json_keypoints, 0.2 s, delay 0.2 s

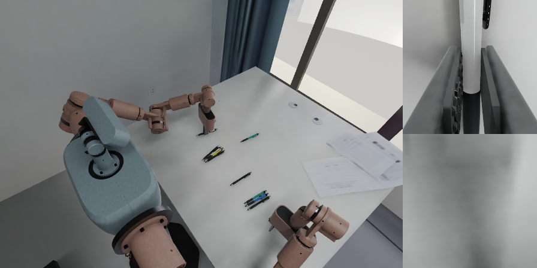R 423 -407 83, 0 1 -100, 2 -100 -1, 82. L 563 268 23, 0 1 -100, -25 -97 0, 9. Camera 19 -404 1038, 39 51 -77, 80 -60 0
{"right": {"points": [422.6, -408.0, 202.9, 421.8, -356.2, 83.3, 424.3, -458.0, 82.5]}, "left": {"points": [563.5, 267.7, 143.3, 559.4, 254.3, 23.3, 566.7, 282.3, 23.4]}}

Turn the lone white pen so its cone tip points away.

{"right": {"points": [422.7, -408.0, 203.0, 421.9, -356.7, 83.4, 424.3, -457.5, 82.6]}, "left": {"points": [565.0, 267.4, 166.7, 560.2, 257.2, 46.7, 568.9, 278.3, 46.7]}}
